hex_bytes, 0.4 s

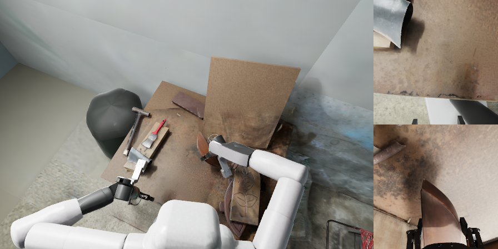R 146 1154 447, -10 98 19, -89 0 -46, 62. L -189 1154 222, 19 98 4, 96 -18 -24, 69. Camera 1260, 2 87 49, 100 -2 0

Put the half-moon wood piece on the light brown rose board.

9FA76F6F58227F88C768D800800800800800800019
